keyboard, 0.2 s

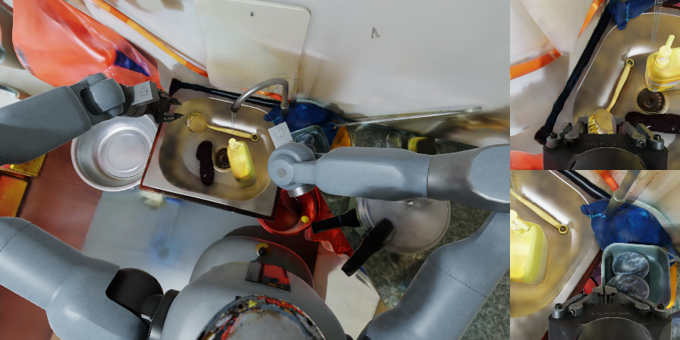R 110 928 248, 12 94 31, 91 -23 33, 4. L -223 936 396, 38 88 27, 20 21 -96, 33. Camera 1061, 0 98 22, 100 0 0

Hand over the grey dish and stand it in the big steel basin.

R> a92 r17 s53 k1 q22 j1 x4 L> x1
